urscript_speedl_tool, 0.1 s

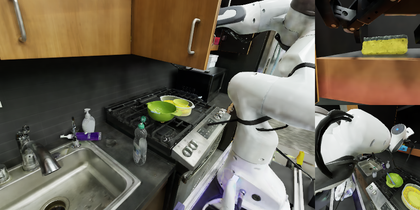R -103 9 892, -86 41 29, 33 4 94, 84. Camera 727, 4 41 91, 100 -9 0

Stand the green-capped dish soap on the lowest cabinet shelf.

speedl(in_tool([-0.012, -0.021, -0.087, 0.09, -0.11, -0.07]), a=5)
rq_move(12)
